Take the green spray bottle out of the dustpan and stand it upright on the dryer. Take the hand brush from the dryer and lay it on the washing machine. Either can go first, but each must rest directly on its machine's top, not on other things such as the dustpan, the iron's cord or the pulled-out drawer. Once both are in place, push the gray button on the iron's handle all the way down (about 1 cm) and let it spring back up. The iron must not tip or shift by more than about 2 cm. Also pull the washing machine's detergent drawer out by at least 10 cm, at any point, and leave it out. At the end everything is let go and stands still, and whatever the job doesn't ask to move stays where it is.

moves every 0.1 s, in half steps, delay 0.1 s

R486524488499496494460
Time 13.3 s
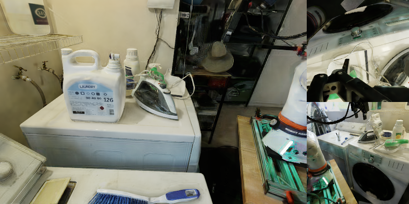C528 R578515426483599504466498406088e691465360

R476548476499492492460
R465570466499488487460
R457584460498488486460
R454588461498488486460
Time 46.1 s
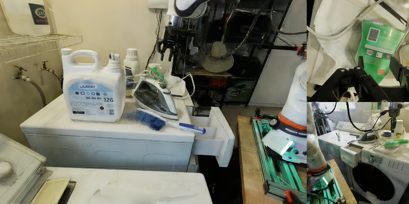C528 R519546467488599505406490466047e624460395

R458530571496518495500
R454532576495518497500
R460530565495514497500
R463532560496512495500
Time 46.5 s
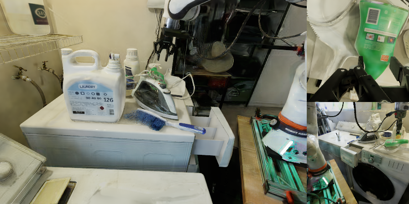C528 R514548477487599506404489473047e617464400

R466530549496512495500
R469526541496510495500
R472524534498510496500
R477522530498508496500
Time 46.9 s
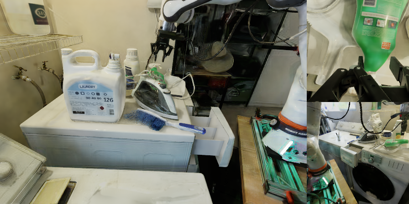C528 R510551485487599506403489477047e611469405

R481520523496508495500
R485518519496508495500
R486518517496508495500
R485518514496506495500
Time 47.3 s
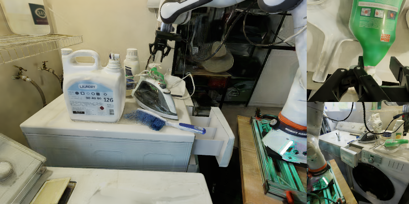C528 R508552489487599506403489480047e608472408

R485520514496506495500
R489518509496506495500
R492516504496504495500
R494514501496504495500
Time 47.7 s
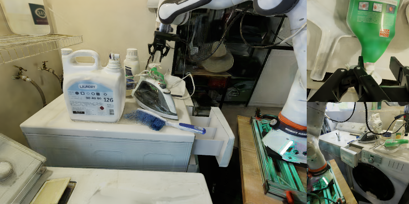C528 R506553491487599507402489481047e606474409

R497512498496504495500
R498512496496504495500
R501514496496504495500
R500512497
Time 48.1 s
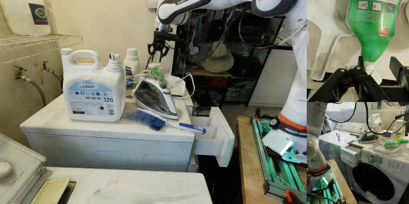C528 R506553491488599506402489482047e606475410

R498510499
R498504499
hold
hold
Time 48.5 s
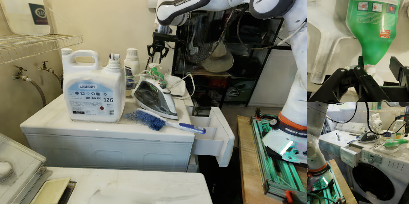C528 R506555491490599505402491483047e605476411

hold
hold
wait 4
R499526516500506503500
R495546528500510503500
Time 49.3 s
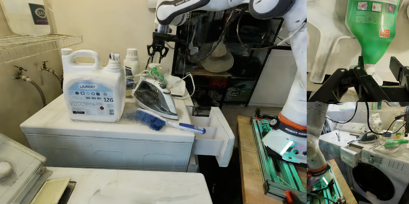C528 R506555491490599505402491483047e604477411

R494558537502512504500
R489562541502508504500
R484556540502504504500
R484546537
